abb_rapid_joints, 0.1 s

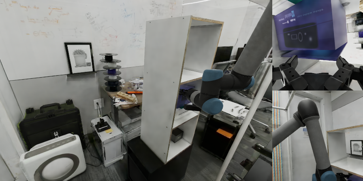R joints -204 -36 115 -70 93 7, 641 -156 -101, 88 -45 -16, 47 88 12, 84. Camera 171 509 217, 77 -49 -40, -52 -85 3
MoveAbsJ [-204.5,-36.1,114.8,-69.6,92.6,7.2], vmax, fine, tool0;
g_MoveTo 84.4;

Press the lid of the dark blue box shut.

MoveAbsJ [-205.2,-37.0,114.3,-65.0,91.7,4.9], vmax, fine, tool0;
g_MoveTo 84.5;
